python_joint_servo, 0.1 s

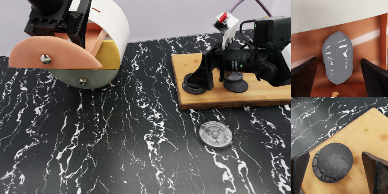R joints 3 106 41 44 -41 -12, 425 -176 76, 66 69 -27, 72 -70 -2, 88. L joints -20 111 112 -64 0 1, 410 157 203, 45 -16 -88, -35 -94 -1, 74. Camera -49 4 433, 73 -3 -68, -10 -99 -6
right.servo_j([0.044, 1.854, 0.715, 0.772, -0.722, -0.208])
right.gripper.move(0.088)
left.servo_j([-0.348, 1.937, 1.961, -1.111, 0.002, 0.017])
left.gripper.move(0.074)

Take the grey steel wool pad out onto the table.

right.gripper.move(0.089)
left.servo_j([-0.345, 1.914, 1.949, -1.076, 0.010, 0.025])
